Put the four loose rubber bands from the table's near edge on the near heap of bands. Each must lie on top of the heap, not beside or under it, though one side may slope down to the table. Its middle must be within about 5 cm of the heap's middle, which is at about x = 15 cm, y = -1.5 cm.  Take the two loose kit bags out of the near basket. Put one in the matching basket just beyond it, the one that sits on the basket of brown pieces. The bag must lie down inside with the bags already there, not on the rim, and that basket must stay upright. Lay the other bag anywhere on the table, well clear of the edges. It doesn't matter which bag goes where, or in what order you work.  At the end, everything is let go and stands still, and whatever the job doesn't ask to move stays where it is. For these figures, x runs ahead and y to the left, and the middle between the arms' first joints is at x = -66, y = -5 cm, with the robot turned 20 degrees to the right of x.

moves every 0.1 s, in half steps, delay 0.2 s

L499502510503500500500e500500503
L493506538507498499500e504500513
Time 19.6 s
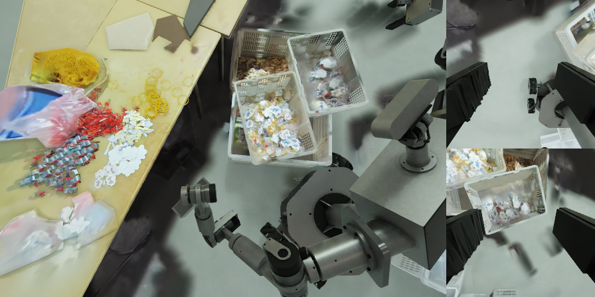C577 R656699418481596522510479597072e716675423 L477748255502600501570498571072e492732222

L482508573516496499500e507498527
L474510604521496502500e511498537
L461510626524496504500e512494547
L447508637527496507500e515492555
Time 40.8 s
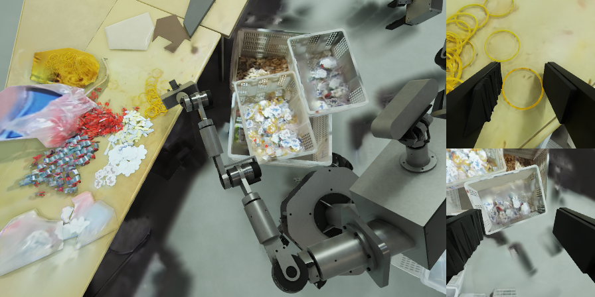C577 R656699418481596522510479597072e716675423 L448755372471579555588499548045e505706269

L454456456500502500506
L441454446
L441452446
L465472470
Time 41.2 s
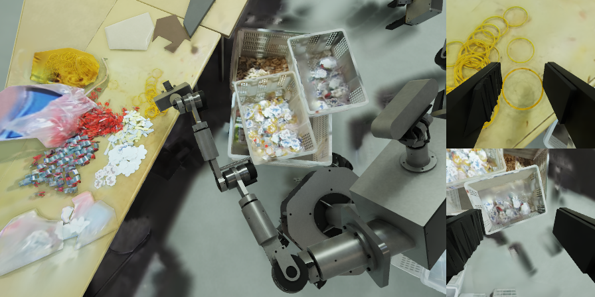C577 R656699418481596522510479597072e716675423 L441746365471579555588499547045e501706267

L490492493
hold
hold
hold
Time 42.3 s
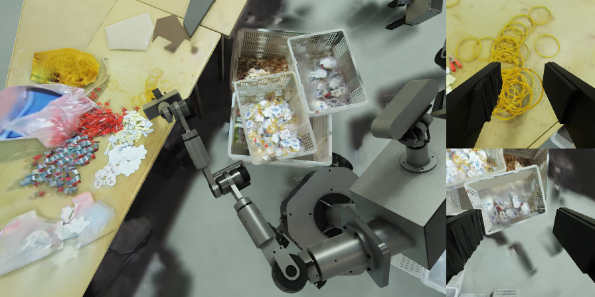C577 R656699418481596522510479597072e716675423 L434746358471579555588498548045e497709262

L487520487
L493512493500500500514
L497504497500500500508
L500500500500500500509
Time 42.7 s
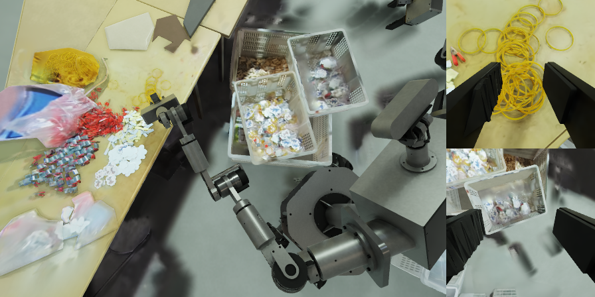C577 R656699418481596522510479597072e716675423 L432750355471579555588498548055e496710261

L500500500500500500509
L499494499500500500511
L500488500500500500508
L540466492
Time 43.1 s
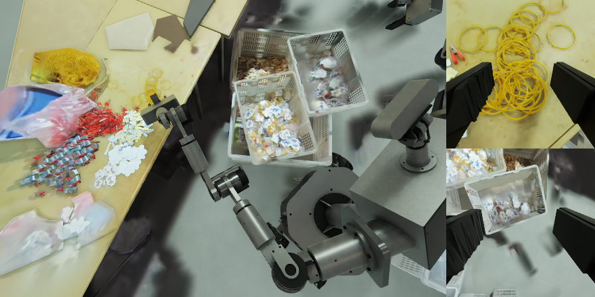C577 R656699418481596522510479597072e716675423 L432750356471578555588498548070e497711260

L581446482
L596444481
L595444482
L596442484
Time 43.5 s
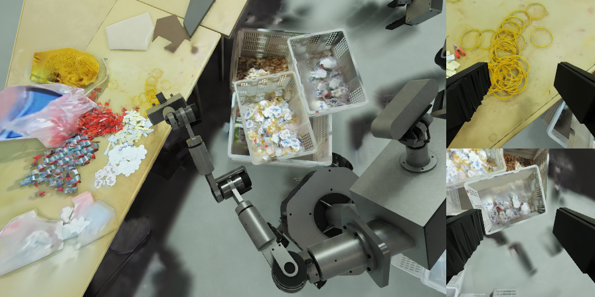C577 R656699418481596522510479597072e716675423 L445740352471578555587498548072e501715260

L596442484
L557466492
L514490500
hold
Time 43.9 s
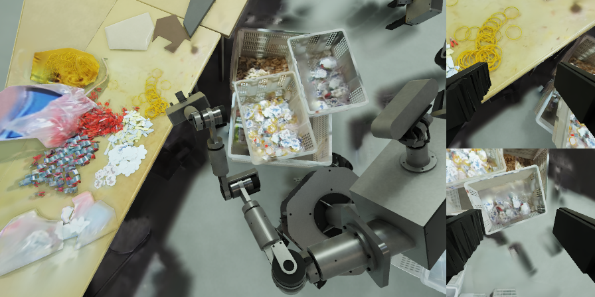C577 R656699418481596522510479597072e716675423 L463729349472578555588498547072e507719261

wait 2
L523528509497502500500e511510497
L585602523487508498500e538534488
L669692527475516494500e571560472
L746758505468524490500e599576456
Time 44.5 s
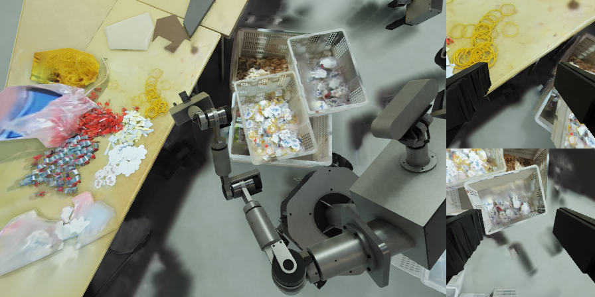C577 R656699418481596522510479597072e716675423 L469738351472580553589500546072e512722259

L663662491479516493500e565548469
L688668463479516490500e574546461
L778724429476522484500e607556437
L699654434482518487500e577538453
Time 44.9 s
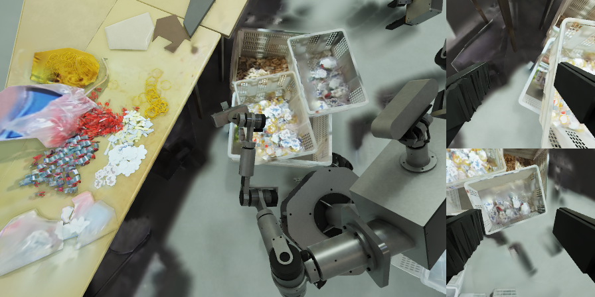C577 R656699418481596522510479597072e716675423 L510779352484589542594501535072e527733252

L675616424485514487500e567526457
L707622408485516484500e577524450
L669594412486514489500e563516458
L563532464496504496500e523506483
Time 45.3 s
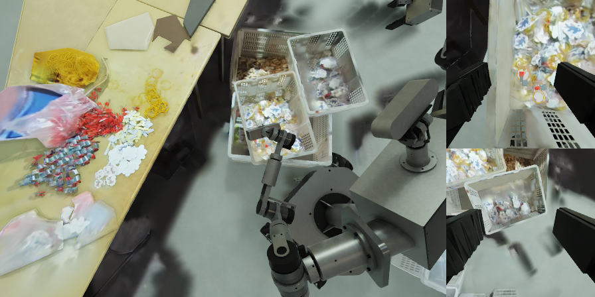C577 R656699418481596522510479597072e716675423 L559813333500596529597493522072e542740244

L511506494
hold
hold
hold
